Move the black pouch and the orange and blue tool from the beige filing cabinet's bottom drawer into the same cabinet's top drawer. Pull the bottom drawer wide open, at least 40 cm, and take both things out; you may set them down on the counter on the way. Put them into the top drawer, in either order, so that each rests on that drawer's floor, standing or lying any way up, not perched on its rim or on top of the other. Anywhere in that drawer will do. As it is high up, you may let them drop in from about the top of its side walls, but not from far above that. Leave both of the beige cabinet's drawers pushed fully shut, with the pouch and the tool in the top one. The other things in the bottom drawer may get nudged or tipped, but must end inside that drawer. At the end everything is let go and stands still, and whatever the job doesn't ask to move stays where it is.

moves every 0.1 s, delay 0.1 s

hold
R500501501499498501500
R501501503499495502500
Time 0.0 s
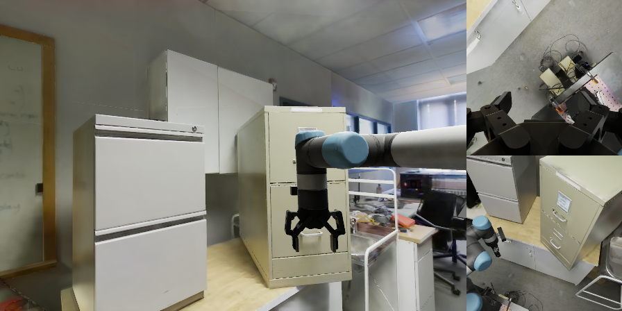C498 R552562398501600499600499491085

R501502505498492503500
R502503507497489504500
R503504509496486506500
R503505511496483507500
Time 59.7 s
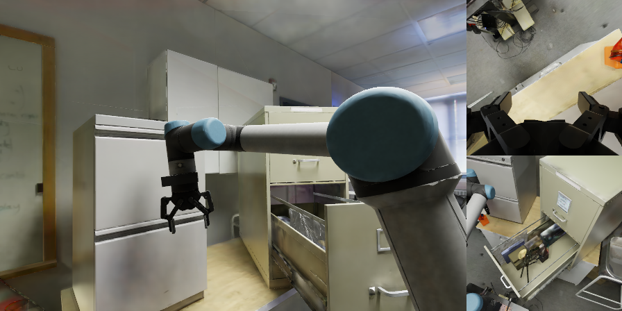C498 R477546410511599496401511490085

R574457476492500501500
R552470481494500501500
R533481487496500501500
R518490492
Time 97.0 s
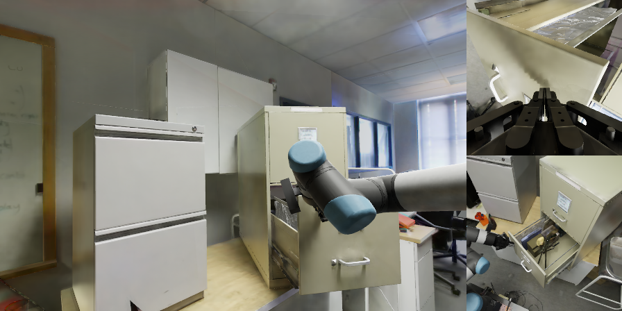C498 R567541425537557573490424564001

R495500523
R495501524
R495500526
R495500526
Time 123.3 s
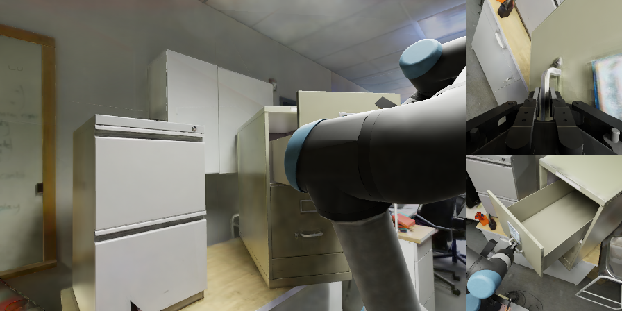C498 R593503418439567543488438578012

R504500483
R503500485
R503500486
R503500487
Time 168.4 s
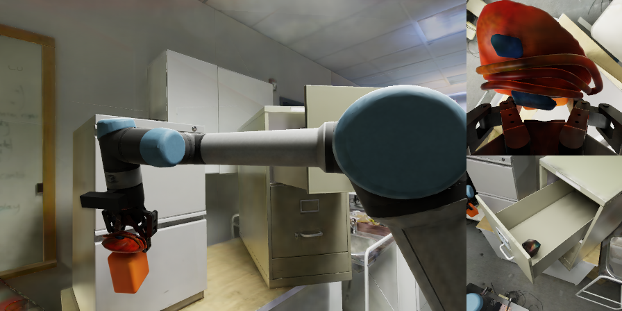C498 R443546389501596528404494526055

R565418472512513505490
R582407467514515506490
R591406465515516507490
R574426472512513506490
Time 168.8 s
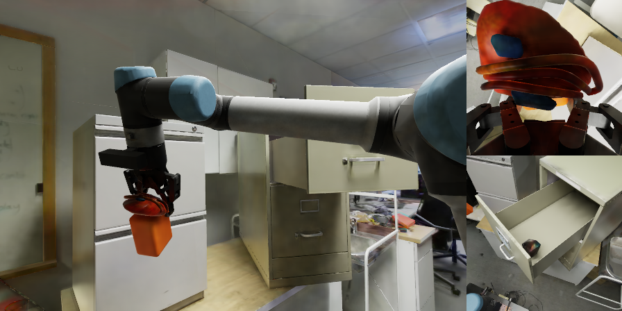C498 R461524382501592538408486537055

R573432473511512506490
R558449479508509505490
R541466485506507504490
R527479491504504502490
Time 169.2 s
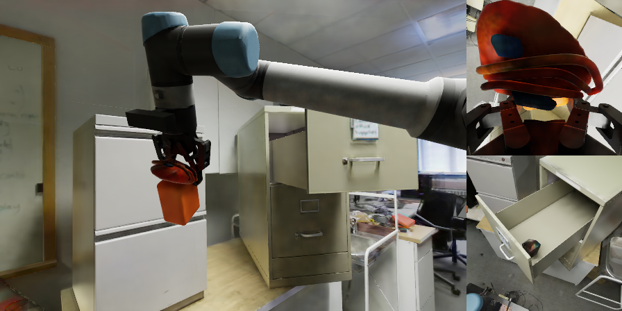C498 R477508376500589546413478544055

R515489495502502501490
R508495497
R504499498
R502500499
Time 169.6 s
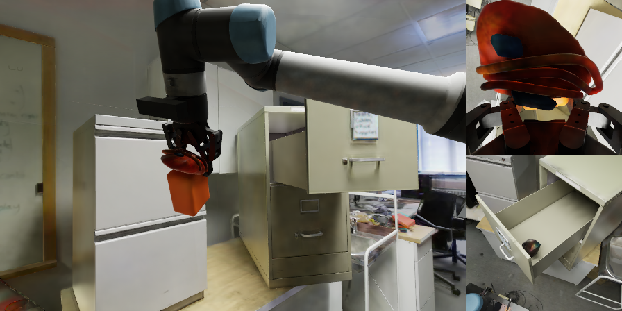C498 R480505375500588547414476545055

hold
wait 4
R502498504500503501490
R507491517500509505490
R516481537499520511490
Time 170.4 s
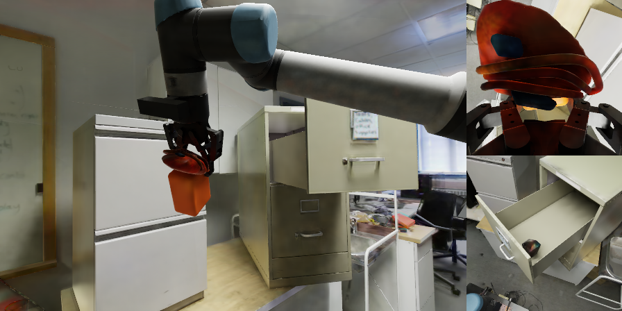C498 R481505375501588547414476546055

R528468560498532518490
R543455582498545525490
R559443598499556532490
R551452580499546526490
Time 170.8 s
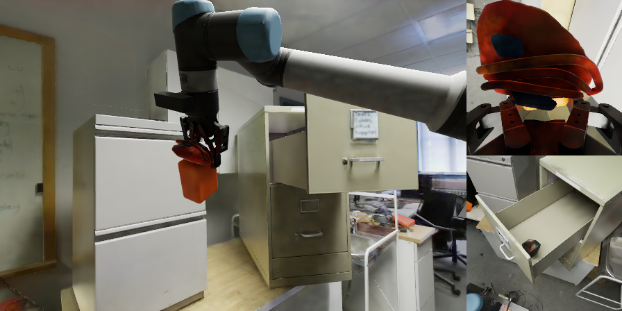C498 R488498390500589546435465568055

R564445586501552530490
R578439588502557533490
R565450570502546527490
R581442573503553531490
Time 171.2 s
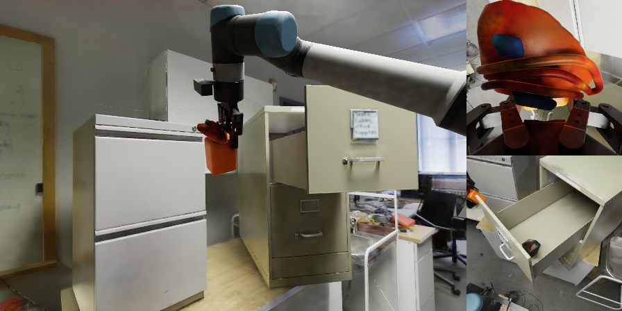C498 R504485411499589547481454587055

R593437570505557533490
R576449554504546527490
R587443552506550529490
R592442546508551530490
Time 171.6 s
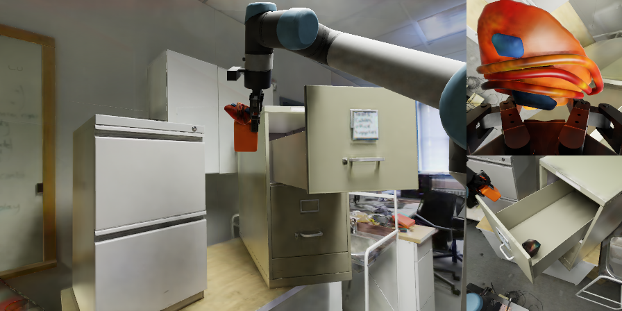C498 R523472426498587550529453583055

R597439541509553531490
R595441534510551530490
R583448525509544526490
R564460516507533520490
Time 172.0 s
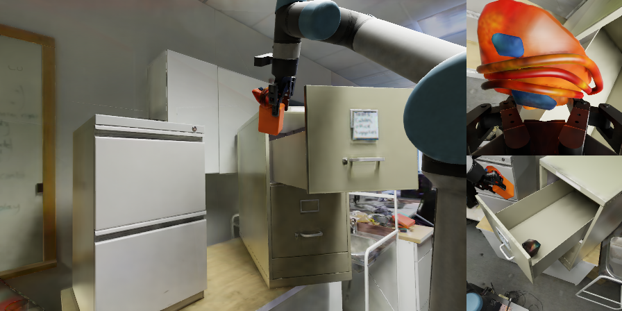C498 R545459436500583556570460559055

R542473509505521513490
R524483505503512508490
R513490503502506504490
R506494501502503502490
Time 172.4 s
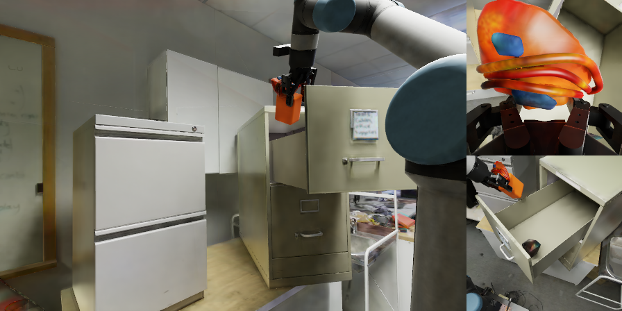C498 R555453438502581559583466544055

R503496501
R502497501
R501498501
hold
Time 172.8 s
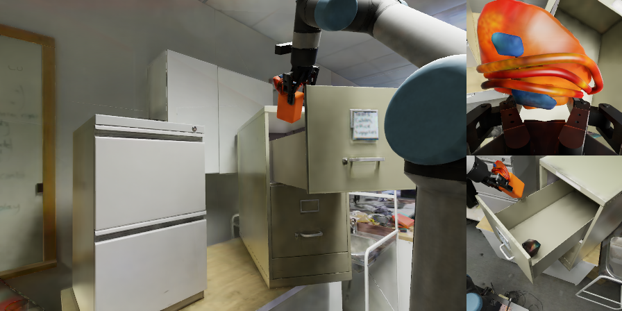C498 R556452438502580560584466543055

hold
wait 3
R504507505497500500490
R517524518491502500490
R538548534482505502490
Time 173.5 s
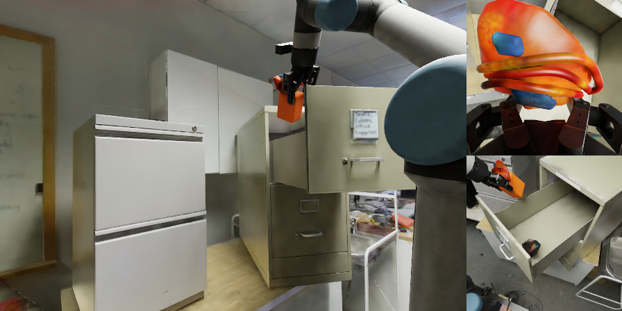C498 R556452439502580560584467543055

R562572548473508504490
R585592556467510508490
R572577545472509508490
R583581540471510512490
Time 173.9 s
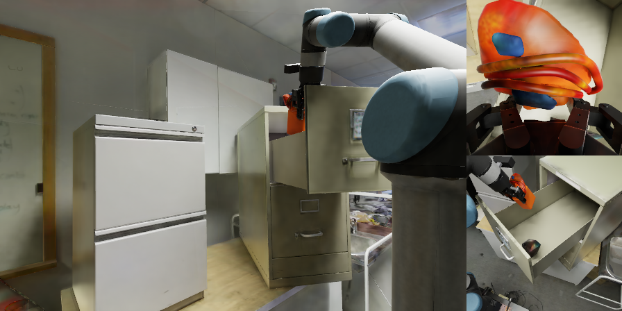C498 R571469450502591541588479543055

R586578533472511515490
R586573526474511517490
R573560519479510516490
R552542511485507512490
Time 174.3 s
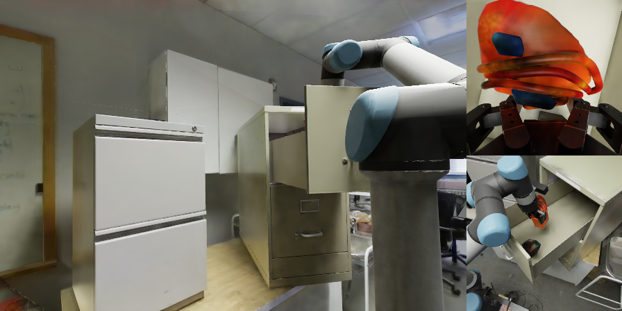C498 R591487458494598520593498537055

R531526506491504508490
R516515503495502504490
R508509502497501502490
R503505501
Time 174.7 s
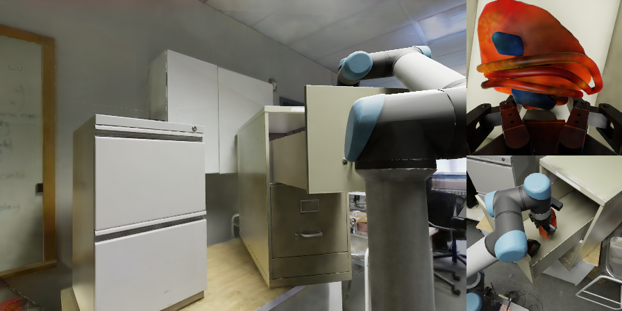C498 R598492459489598514594506534055

R502504501
R501503501
hold
hold
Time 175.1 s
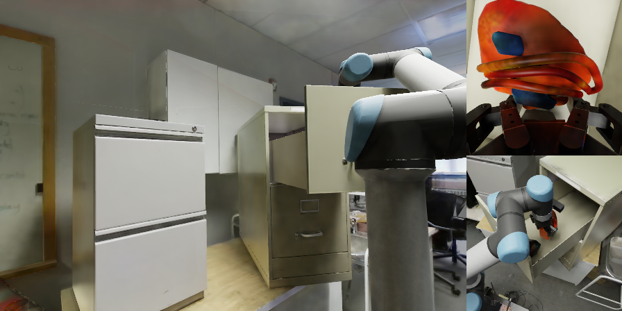C498 R599493459488598513594507533055

hold
hold
R499498500
R499498500
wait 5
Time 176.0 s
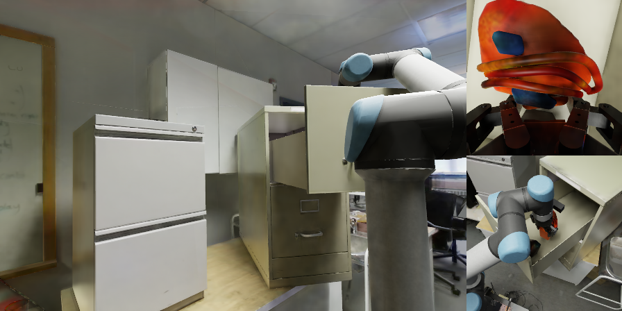C498 R599493459488598513594507534055

R500500500500500500530
R500500500500500500530
R500500500500500500530
R500500500500500500530
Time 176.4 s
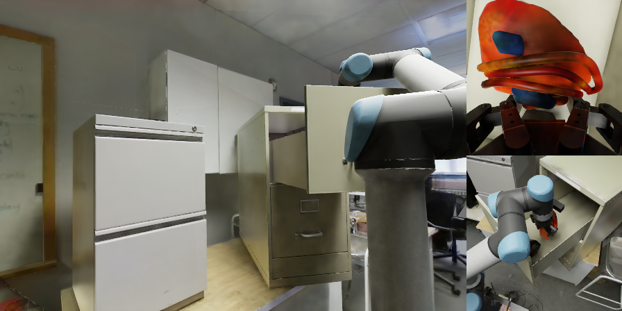C498 R599493459488598513594507534055

R500500500500500500530
R500500499500500500515
hold
hold
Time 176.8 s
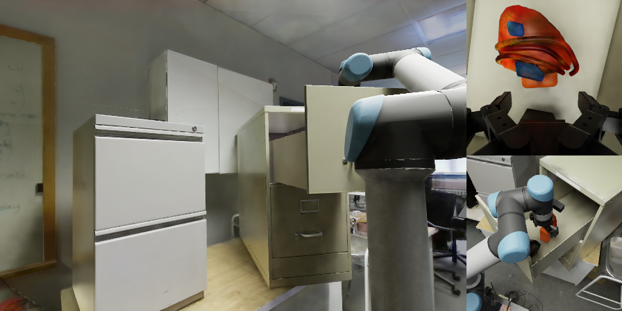C498 R599493459488598513594507534085

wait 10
R498497499501501499500
R491488495503503498500
R480473488506506495500
R468455479511509492500
R456437468516513491500
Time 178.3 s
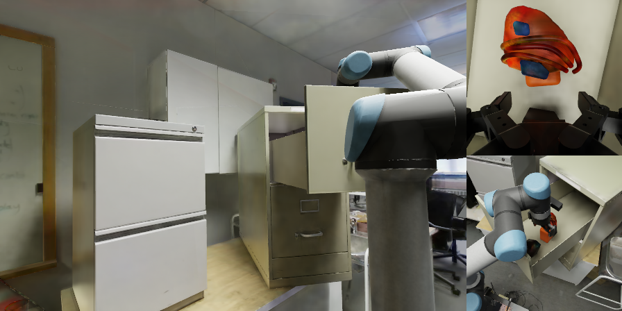C498 R596490457491598516595504531085

R447420456521516490500
R442406443526519492500
R454423452522516494500
R455417442525517497500
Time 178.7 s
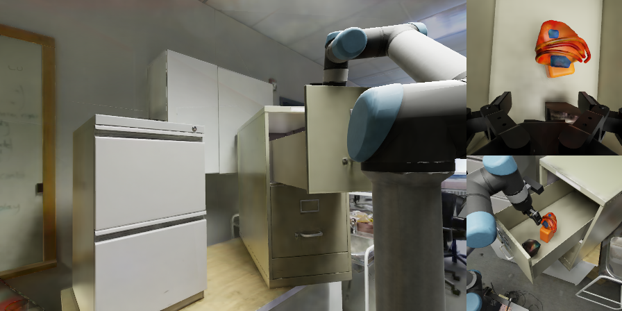C498 R583471447502594533598492517085

R457412432528518501500
R458404420532520505500
R468422433526515505500
R473422428527515508500
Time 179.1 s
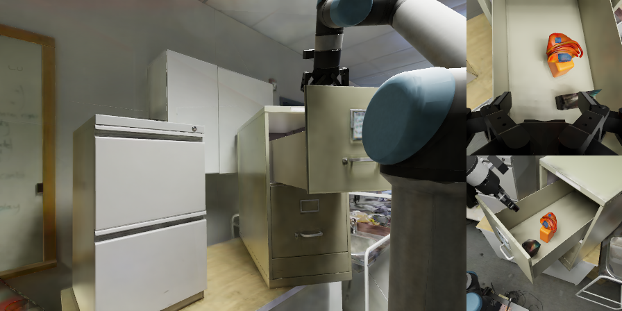C498 R573451431508585552600490500085

R479425426527514510500
R484428425526513512500
R489435429524512512500
R493450443519509511500
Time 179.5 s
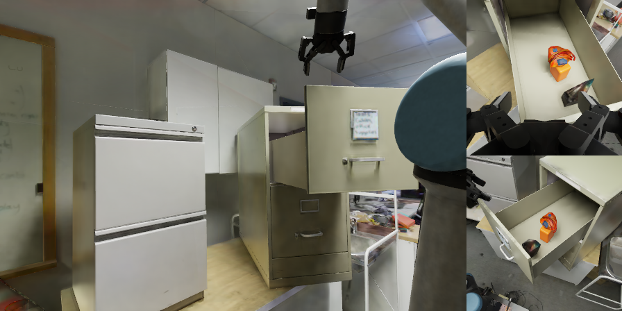C498 R568434414508573568599500488085

R497466461513506508500
R499479477508503505500
R499488488504502503500
R500493494
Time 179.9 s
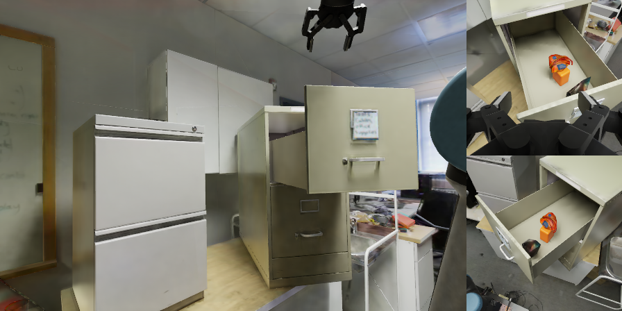C498 R568426405508566575598507484085

R500496497
R500498499
hold
hold
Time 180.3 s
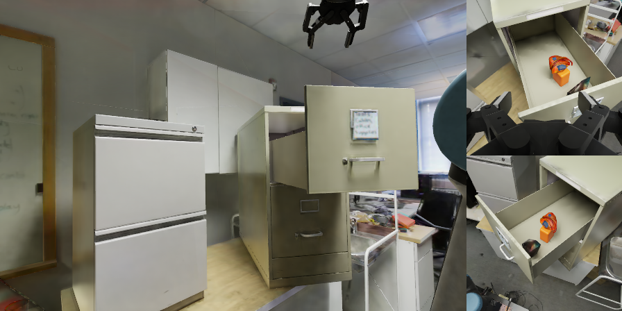C498 R568425404507565575598508483085

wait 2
R500504500
R501516497498504499500
R503532492497509499500
R506549486496514497500
R508563481498518495500
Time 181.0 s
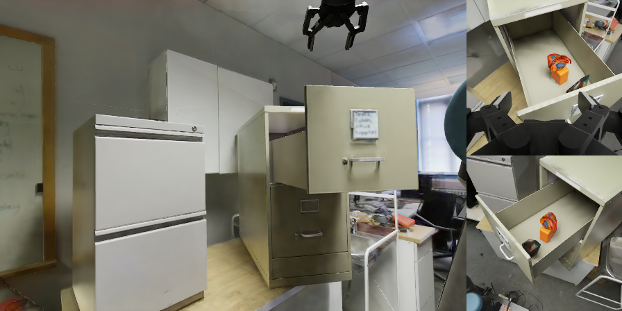C498 R568430403511567574597507479085

R509572477501520493500
R510575475505520492500
R509571475508518491500
R507561477510515491500
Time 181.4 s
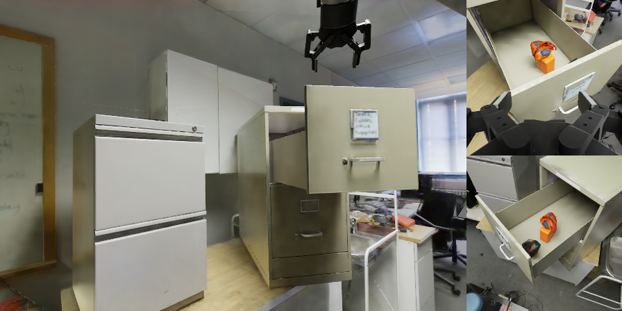C498 R570447398527565571593502463085

R505547482509511493500
R504531488507507495500
R502518493505503497500
R502510496503502498500
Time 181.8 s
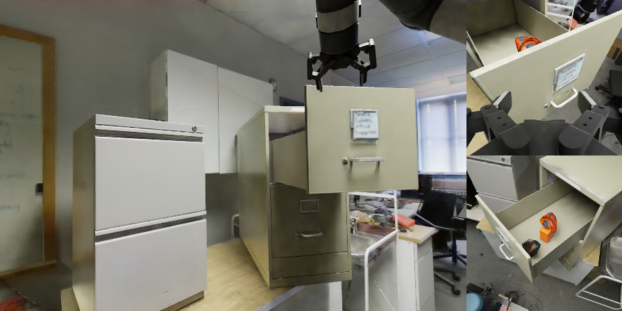C498 R571457394537558572589500455085

R501505498
R501503498
R501502499
hold
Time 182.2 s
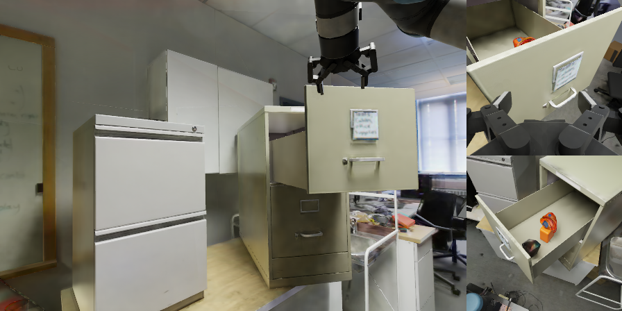C498 R571458394538557573589500454085

hold
hold
hold
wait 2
R499500506500499501460
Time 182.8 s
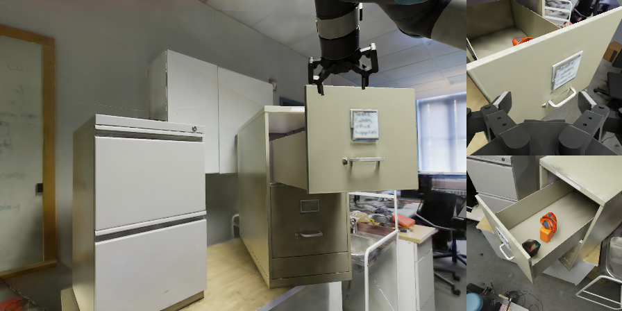C498 R571459394538557573589500454085

R498500512500499501460
R497500518500500501460
R497500518
R496500520500500500460
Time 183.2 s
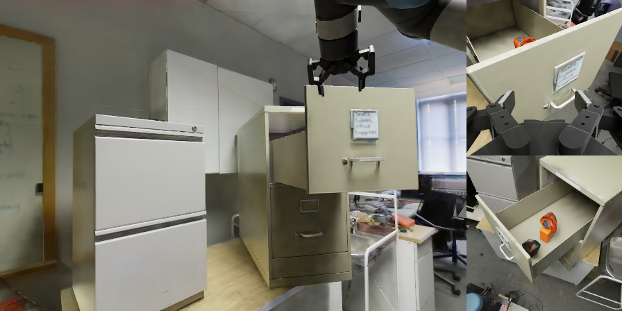C498 R571458396537557573589500455063

R496500522500500500460
R496500520500500500460
R497500519500500500460
R497501517500500500460
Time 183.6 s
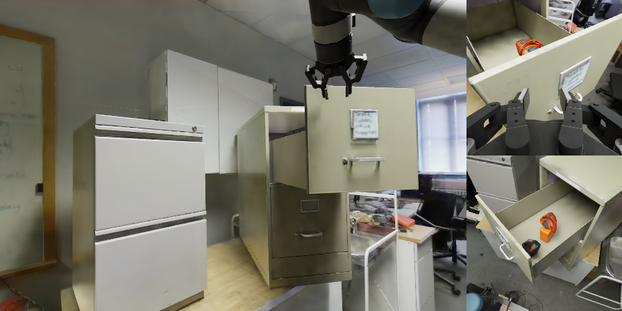C498 R570458401537557573589500455030

R497501515500500500470
R497501513499500500484
R498501512499500500493
R498501511
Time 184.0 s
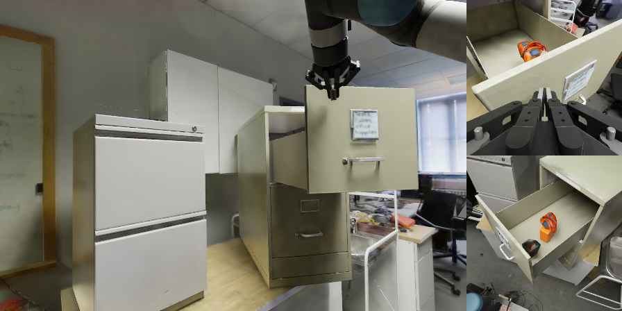C498 R570458404537557573589500455001

R498500510
R498499510
R498499512
R498499514
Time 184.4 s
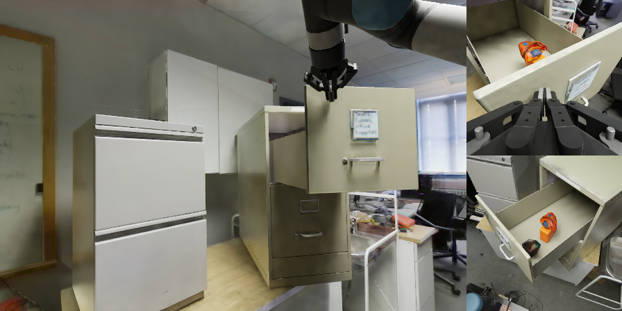C498 R570459406537558573589500455001

R497499518
R496499521
R496499522
R496499524
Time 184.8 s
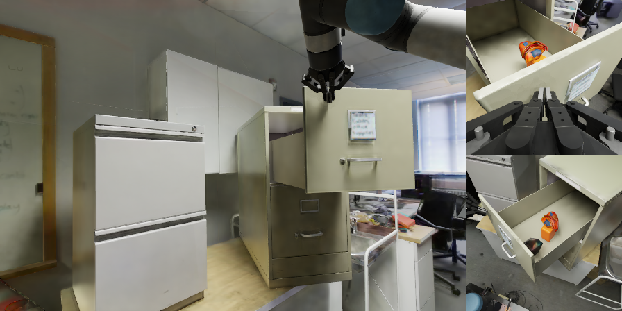C498 R569459409537558573589500455001

R496499525
R496499526
R495499527
R496499525
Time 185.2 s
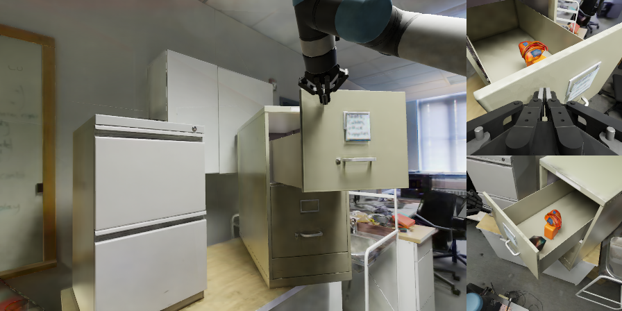C498 R568459415537558573589500455001

R496499526
R496499526
R495499527
R495499527
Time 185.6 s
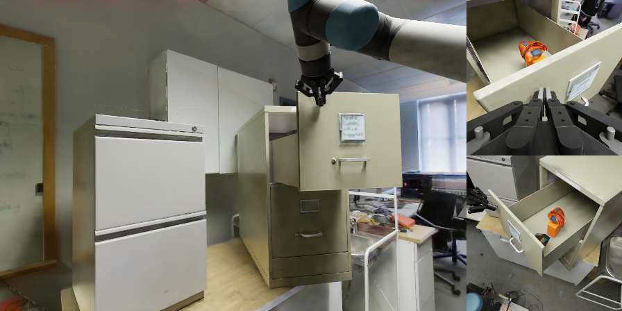C498 R567459420537558573589500455001

R495499527
R495499527
R496499522
R496499523
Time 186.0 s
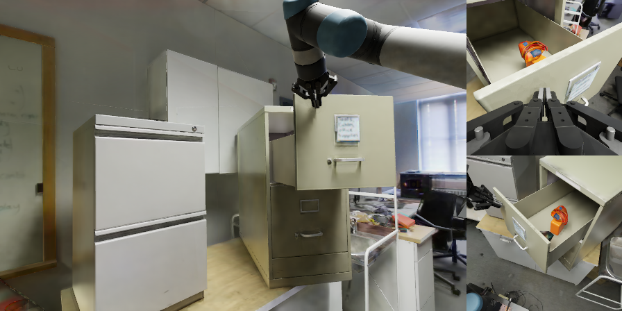C498 R566459426537558573589499455001

R496499523
R496499525
R496499526
R495499527
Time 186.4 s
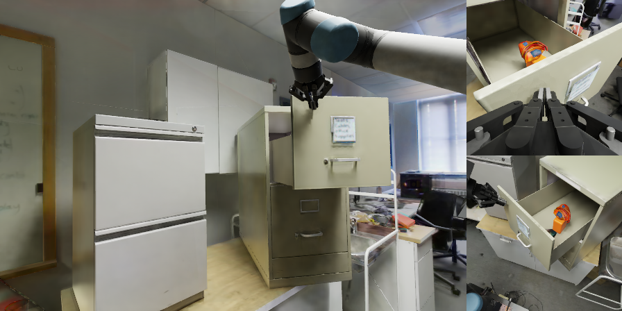C498 R566459431537558573589499455001

R495499527
R496499522
R496499522
R496499523
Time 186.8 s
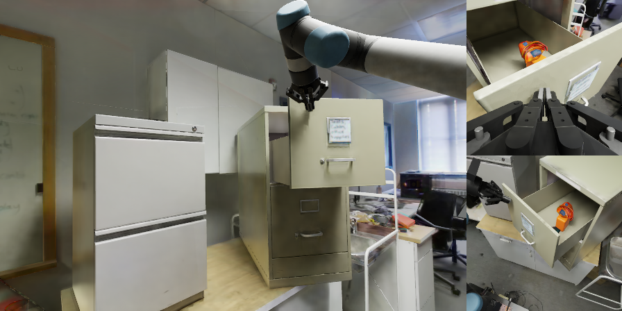C498 R565459436537558573589499455001

R496499525
R495499526
R495499527
R495499527
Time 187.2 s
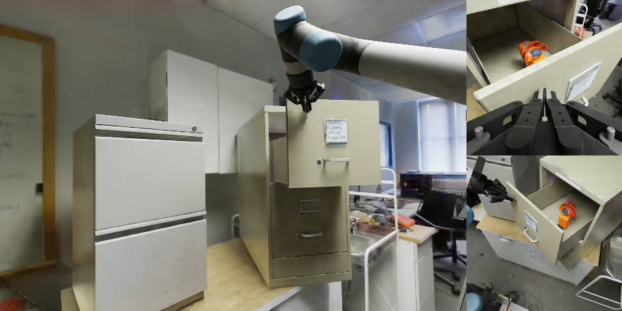C498 R564459441537558572589499455001

R496499522
R496499522
R496499523
R496499525
